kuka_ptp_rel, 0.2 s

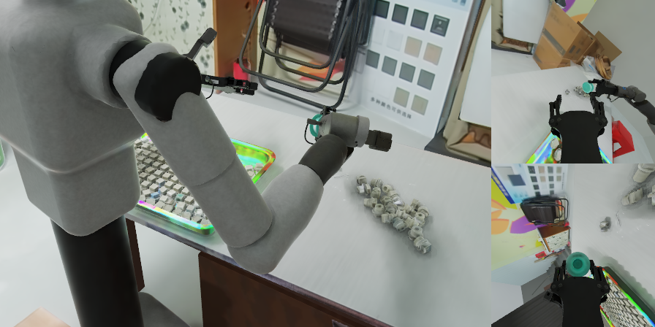R joints 18 21 -13 -84 130 26 -44, 568 -129 157, 64 60 -49, -50 -17 -85, 56. L joints -11 18 10 -85 -45 33 -31, 544 74 201, 63 -76 -16, -56 -59 59, 72. Camera -366 -699 777, 62 55 -56, 66 -75 0

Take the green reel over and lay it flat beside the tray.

R: PTP_REL {A1 -0.76, A2 -3.29, A3 1.01, A4 1.49, A5 -0.09, A6 2.67, A7 2.58}
R: GRIP(45.2)
L: PTP_REL {A1 -1.96, A2 -0.75, A3 1.08, A4 3.98, A5 -0.43, A6 -1.11, A7 -3.09}
